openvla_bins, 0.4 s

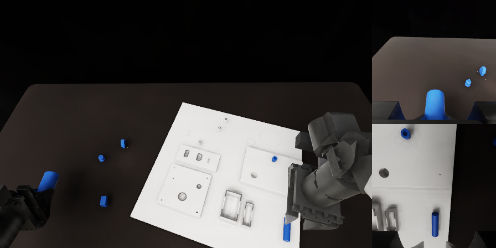R 228 204 452, 3 53 85, 96 23 -18, 34. L -328 160 504, -2 -56 83, 100 -3 0, 29. Camera 559, -1 -59 -80

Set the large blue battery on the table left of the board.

128 129 128 128 127 127 116 128 138 141 127 129 128 0
